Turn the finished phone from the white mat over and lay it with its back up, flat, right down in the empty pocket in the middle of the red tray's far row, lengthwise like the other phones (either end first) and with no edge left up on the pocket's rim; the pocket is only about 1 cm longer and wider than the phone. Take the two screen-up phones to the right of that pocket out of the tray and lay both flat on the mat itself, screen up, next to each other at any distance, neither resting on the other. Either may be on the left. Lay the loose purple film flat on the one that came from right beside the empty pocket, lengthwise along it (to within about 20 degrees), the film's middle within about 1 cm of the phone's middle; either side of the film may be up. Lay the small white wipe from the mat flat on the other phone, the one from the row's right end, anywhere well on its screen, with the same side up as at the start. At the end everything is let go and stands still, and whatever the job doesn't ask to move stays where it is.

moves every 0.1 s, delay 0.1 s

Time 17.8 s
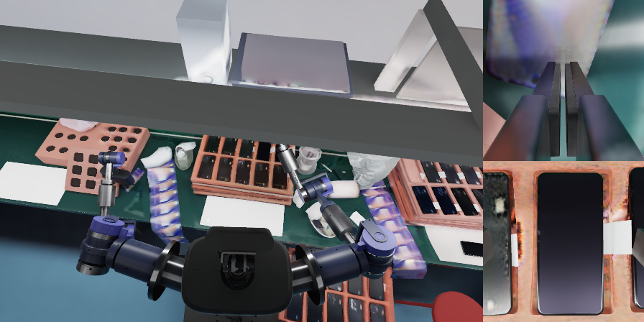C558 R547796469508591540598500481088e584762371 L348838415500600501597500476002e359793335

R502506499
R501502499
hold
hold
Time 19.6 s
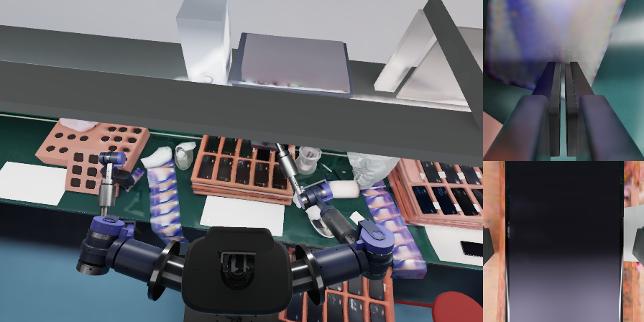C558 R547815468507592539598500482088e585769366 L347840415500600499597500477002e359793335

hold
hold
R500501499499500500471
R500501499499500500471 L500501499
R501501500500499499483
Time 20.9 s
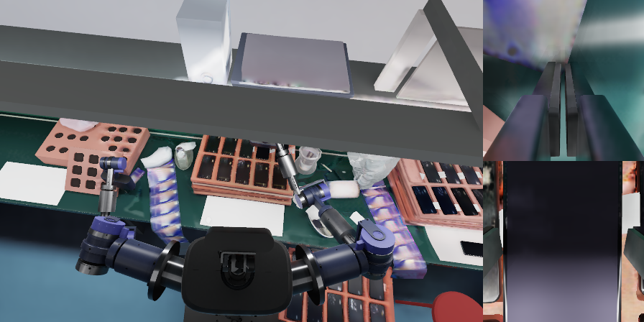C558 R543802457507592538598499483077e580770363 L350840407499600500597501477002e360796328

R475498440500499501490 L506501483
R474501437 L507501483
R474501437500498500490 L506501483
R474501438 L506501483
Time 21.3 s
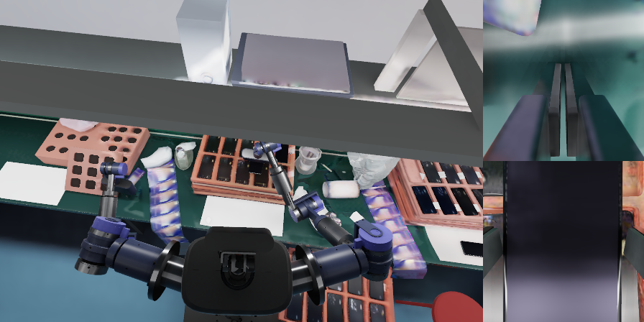C558 R531801432506592539599500484077e575779351 L352840400499600500597501477002e361798321

R474501438e494513478 L506500483
R473501438499498500490e496511482 L505501486
R475501439 L503501490
R475500438 L502496495
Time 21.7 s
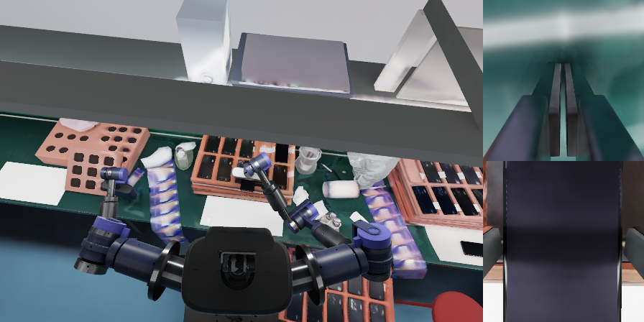C558 R519801405505592538599500486077e570784340 L354840394499600500597501477002e362799317

R474499437 L501492499
R475504442500498500490e494505484 L501494506500504500540
R476509446e498505489 L502497512500508500540
R487519466 L502499515500510500540
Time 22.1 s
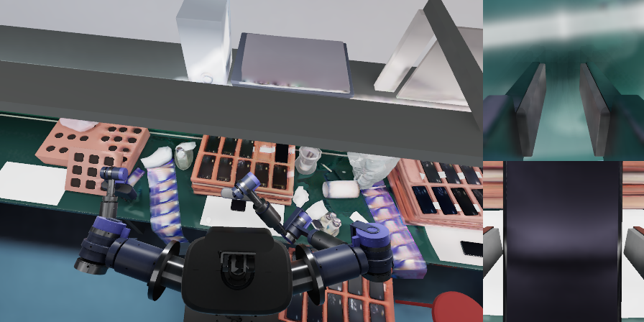C558 R508803381505592539599500487077e567788330 L355838396499600500596501472042e361799319

R493529482 L502500516500510500540
R497525493 L503500516500510500528
R500518498e513504510 L503500516500511500508
R501509500e511500517 L502500513500509500500
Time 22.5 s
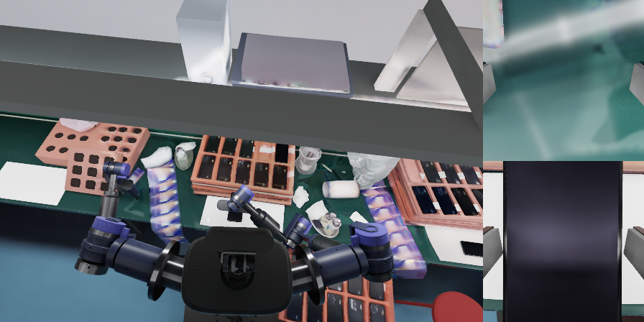C558 R506813375505592538599500487077e569791326 L357838403499600500590500456084e359797324

R501501502 L501500511500506500500
L501500506500503500500
hold
hold
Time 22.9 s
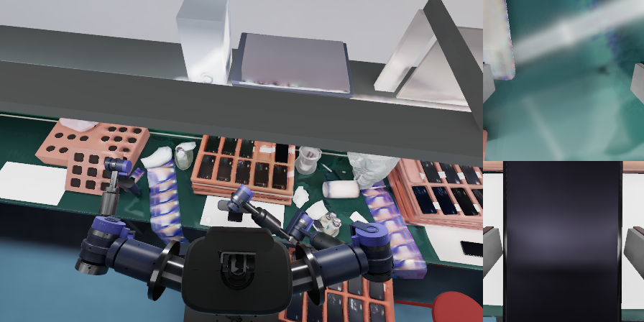C558 R506814376505592538599500487077e571791329 L357838406499600500587500451084e358795327

hold
R500506499 L498500502500497500460
R500511499 L497500504500495500460
R500522499 L497500507500493499460
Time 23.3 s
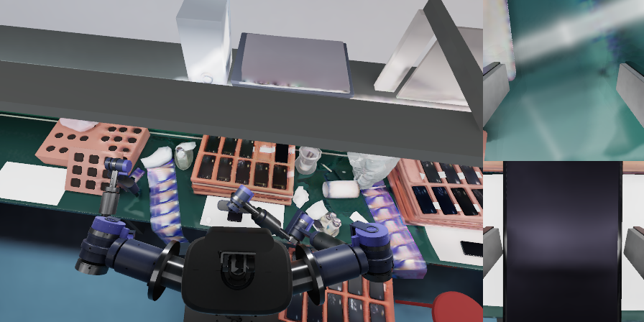C558 R506815376505592539599500487077e572792329 L357838406499600500589500454049e359795328

R501532499501500500490e517508501 L496500508500491499460
R501536499e518508502 L493500508500492500472
R501537500 L491500508500493500490
R500530500 L490500507500494500500
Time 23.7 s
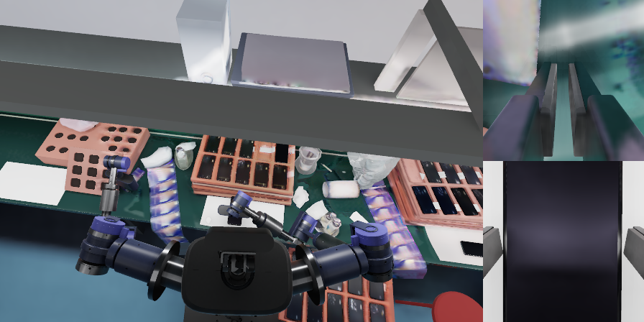C558 R505828376505592540599500488077e577794328 L354838409500600499593500464006e360795331

R501524499 L489500507500494500500
R501515499 L489500507500494500500
R501509500e505499508 L489500508500494500500
R500504500501500500514e504498511 L491502506500496500500
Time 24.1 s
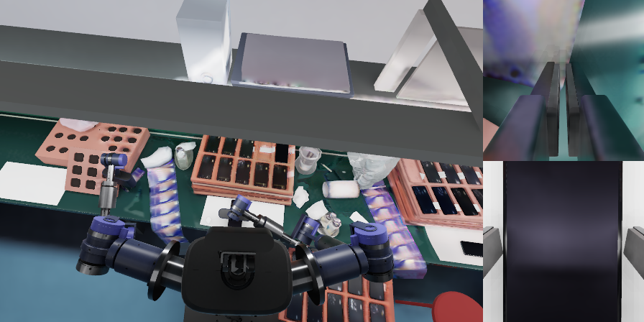C558 R506837375505592539599500487077e580797326 L350839413500600499596499473003e359793333

R500501501501500499511 L493503504500497500500
L497504502
L499504501
L500503500
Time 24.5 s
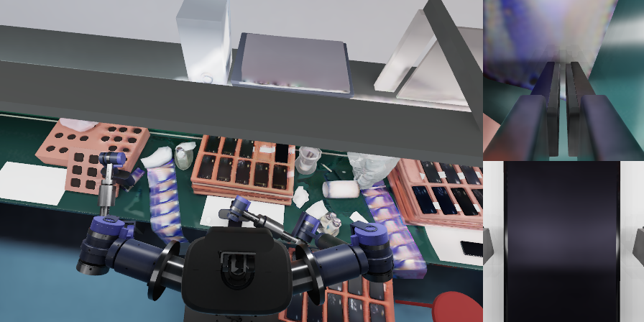C558 R506838375506592540599500487089e581796328 L348840415500600500597499476003e359793335

Re503498509 L500503499
Re503498509
hold
hold
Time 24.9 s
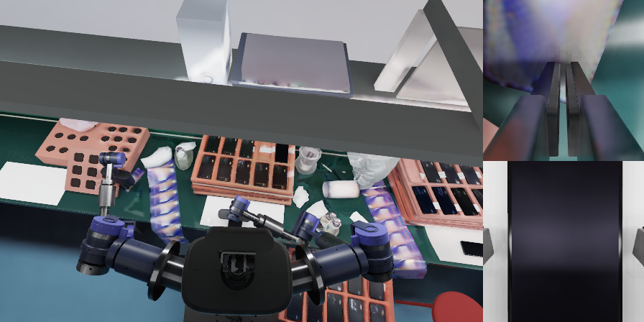C558 R506838375505591540599500487089e582796330 L348840415500600500597500477003e359793335

hold
hold
R500493499
R500487499 L500501500
R500472501 L501501499
